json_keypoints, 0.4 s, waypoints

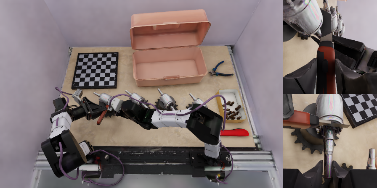R 244 149 96, 55 67 -49, 83 -43 35, 16. L 212 233 139, 54 -80 -25, 8 -25 96, 31. Camera -145 12 977, 47 3 -88, 2 -100 -3
{"right": {"points": [177.3, 68.7, 155.3, 228.9, 157.1, 90.2, 258.8, 141.7, 102.8]}, "left": {"points": [146.5, 329.5, 169.7, 213.6, 227.0, 164.0, 209.5, 239.8, 114.7]}}

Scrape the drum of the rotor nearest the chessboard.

{"right": {"points": [177.1, 68.8, 155.1, 235.4, 153.7, 92.8, 252.0, 145.1, 99.9]}, "left": {"points": [146.4, 326.9, 196.1, 215.2, 230.6, 173.8, 216.8, 238.1, 155.3]}}
